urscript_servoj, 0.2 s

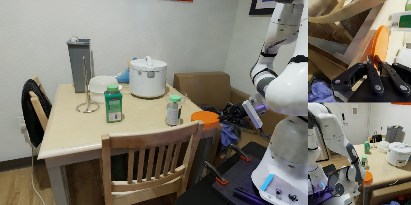R joints -33 14 -20 -153 92 128 -73, 343 -220 51, 69 32 -64, 59 27 76, 13. Camera -59 642 516, 67 -62 -41, -66 -75 6
servoj([-0.5738, 0.2367, -0.3490, -2.6723, 1.6105, 2.2311, -1.2765])
rq_move(216)

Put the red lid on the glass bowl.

servoj([-0.5718, 0.2346, -0.3495, -2.6674, 1.6086, 2.2331, -1.2704])
rq_move(254)
